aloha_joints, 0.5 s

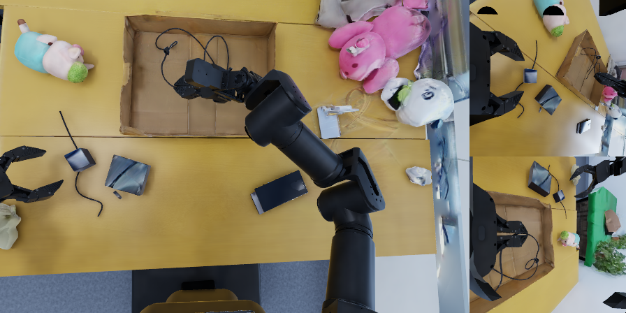R joints -57 -26 53 -94 -17 53 51, 551 50 135, 17 64 -75, 98 -16 9, 3. L joints 43 59 41 -117 21 27 -67, 337 387 86, 30 -52 -80, -86 -50 0, 85. Camera 295 8 912, 8 -13 -99, -1 -99 13
[0.758, 1.025, 0.723, -2.034, 0.360, 0.479, -1.165, 0.79, -0.987, -0.450, 0.927, -1.633, -0.304, 0.930, 0.893, 0.03]

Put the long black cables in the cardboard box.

[0.758, 1.025, 0.723, -2.034, 0.360, 0.479, -1.165, 0.79, -0.955, -0.368, 1.020, -1.583, -0.219, 0.964, 0.902, 0.00]
